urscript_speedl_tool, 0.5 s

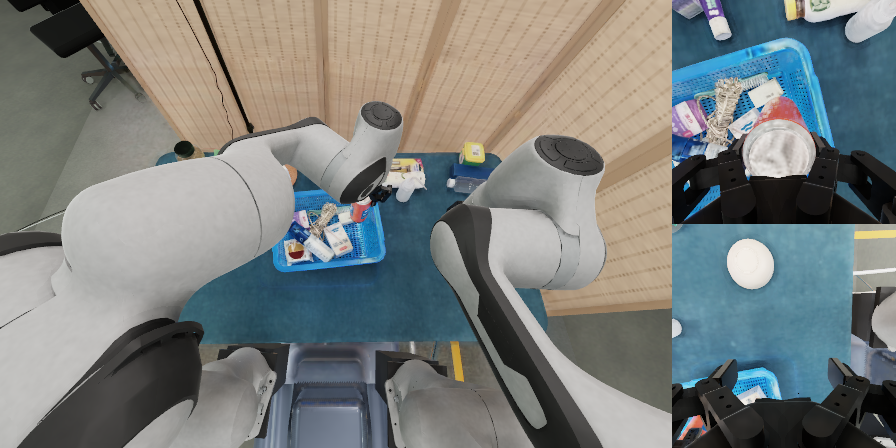R 258 558 175, 0 100 -2, -6 -2 -100, 85. L 76 647 339, 0 100 4, 99 1 -15, 53. Camera 871, 1 92 38, 100 -1 0

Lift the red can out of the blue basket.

speedl(in_tool([0.000, 0.000, 0.000, 0.00, 0.00, 0.00]), a=5) # right
rq_move(0) # right
speedl(in_tool([0.000, 0.001, 0.003, 0.00, 0.01, 0.00]), a=5) # left
rq_move(96) # left
